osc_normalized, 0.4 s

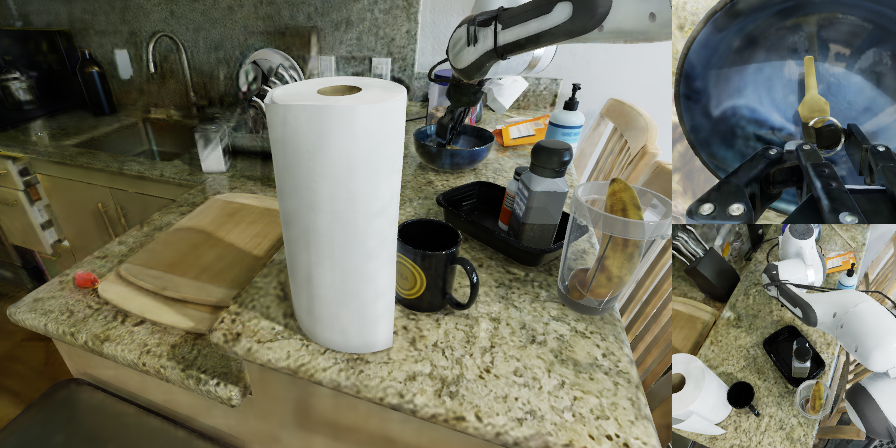R 821 -164 50, 31 -7 -95, -24 96 -15, 29. Camera 270 566 373, 68 -51 -53, -60 -80 -2

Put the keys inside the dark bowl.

[-0.002, 0.003, -0.060, 0.000, 0.000, 0.000, 1.00]
